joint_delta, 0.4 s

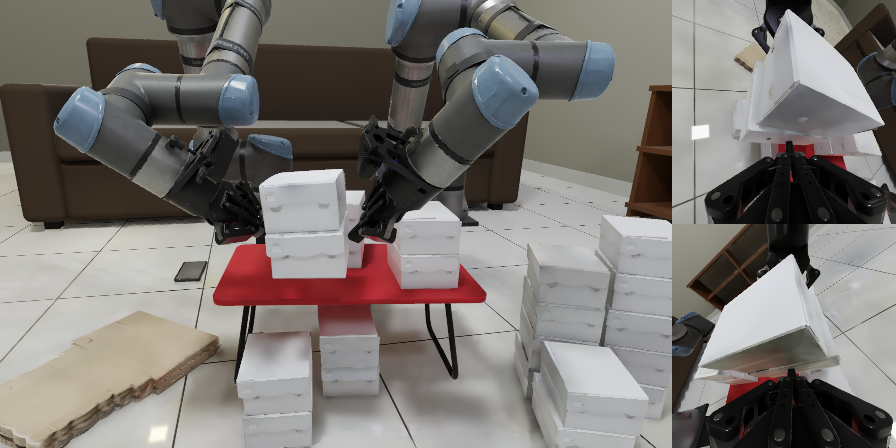R joints -96 -116 -98 -82 138 -84, 527 -239 354, -21 77 -61, 85 -16 -50, 0. L joints -98 -128 -71 -102 59 92, 555 -102 357, -51 -46 -73, -85 15 50, 1. Camera 1203 -216 569, -95 12 -28, 12 99 1

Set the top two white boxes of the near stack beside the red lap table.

R496447551485496478499 L495456543505492488499
